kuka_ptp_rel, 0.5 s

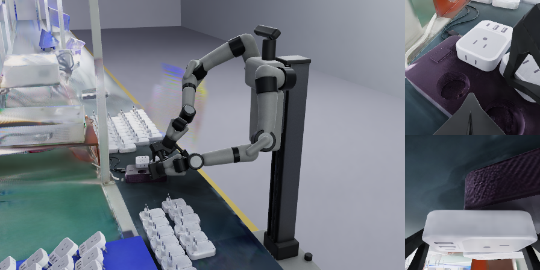R joints -63 14 -89 -83 -46 26 -71, 493 -24 58, 38 -30 -88, 61 79 -1, 90. L joints -9 21 -12 -86 2 6 -59, 551 55 52, 33 -86 -40, -93 -36 -1, 0. Camera 921 1695 819, -32 -88 -34, -94 35 0

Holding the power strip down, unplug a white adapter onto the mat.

R: PTP_REL {A1 -0.01, A2 -0.08, A3 0.10, A4 0.13, A5 -0.06, A6 0.13, A7 -0.14}
R: GRIP(40.7)
L: PTP_REL {A1 0.00, A2 0.04, A3 -0.04, A4 -0.24, A5 0.04, A6 0.21, A7 0.04}
